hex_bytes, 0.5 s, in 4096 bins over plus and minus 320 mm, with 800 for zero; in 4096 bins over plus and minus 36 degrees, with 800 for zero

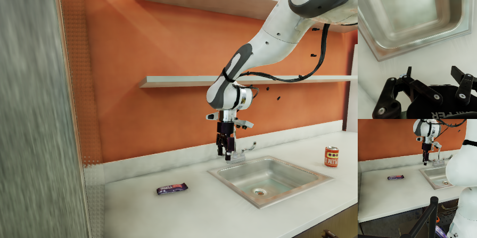R 189 298 760, -9 99 -11, 14 -9 -99, 84. Camera 541, -1 14 99, 100 5 0

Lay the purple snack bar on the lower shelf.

4C97ED93583246572F014
